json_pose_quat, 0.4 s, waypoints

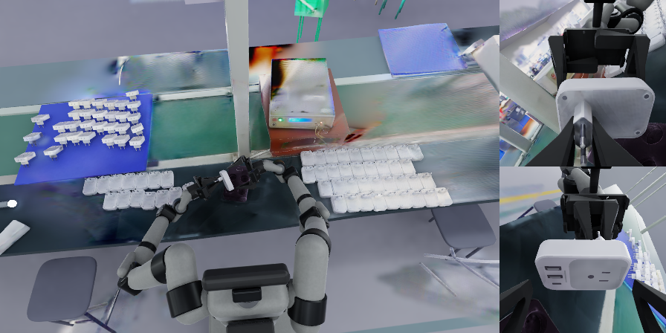R 491 30 191, -20 95 -24, 66 31 69, 89. L 486 91 197, 43 -90 1, -66 -32 -68, 14. Camera -138 -11 1255, 54 -2 -84, -7 -100 -2
{"right": {"position": [0.491, 0.030, 0.191], "rotation": [0.294, -0.225, -0.753, -0.544], "gripper": 0.089}, "left": {"position": [0.486, 0.091, 0.197], "rotation": [0.134, 0.417, -0.568, 0.697], "gripper": 0.014}}

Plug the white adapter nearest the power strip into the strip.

{"right": {"position": [0.485, 0.056, 0.188], "rotation": [0.290, -0.238, -0.758, -0.534]}, "left": {"gripper": 0.000}}
